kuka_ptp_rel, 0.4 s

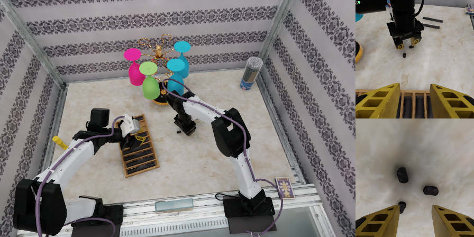R joints 34 128 101 -62 3 83, 365 -70 36, 5 -4 -100, -77 -64 -1, 37. L joints -9 75 45 -21 50 44, 275 117 172, 24 -83 -51, -96 -27 -1, 34. Camera -127 -14 933, 53 -2 -85, -5 -100 0

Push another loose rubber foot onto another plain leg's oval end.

R: PTP_REL {A1 0.07, A2 0.21, A3 0.38, A4 -0.27, A5 0.07, A6 0.10}
R: GRIP(38.1)
L: PTP_REL {A1 -0.10, A2 -0.10, A3 0.10, A4 -0.24, A5 -0.26, A6 0.13}
L: GRIP(35.2)
